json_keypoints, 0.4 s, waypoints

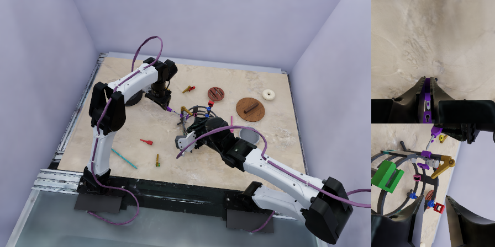R 254 -57 179, 57 64 -52, 50 24 84, 31. L 379 100 79, 3 13 -99, 93 -38 -2, 8. Camera -118 -37 864, 47 3 -88, 10 -99 2
{"right": {"points": [185.9, -134.1, 241.1, 241.3, -63.3, 157.6, 266.6, -51.3, 200.2]}, "left": {"points": [374.8, 84.3, 198.1, 391.8, 94.6, 79.0, 366.1, 105.1, 79.4]}}

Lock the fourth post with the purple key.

{"right": {"points": [185.6, -134.3, 240.0, 240.8, -63.3, 156.4, 266.6, -51.5, 199.6]}, "left": {"points": [372.0, 84.7, 207.9, 387.3, 94.3, 88.9, 368.8, 101.9, 88.8]}}
